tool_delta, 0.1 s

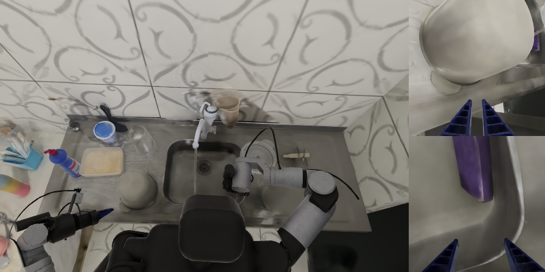R 168 1089 283, 4 100 8, 95 -1 -30, 53. L -383 1012 186, 62 61 49, 75 -64 -15, 14. Camera 1128, 2 88 48, 100 -2 0

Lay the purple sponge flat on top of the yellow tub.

R500500505498505498501 L500500500500500500501
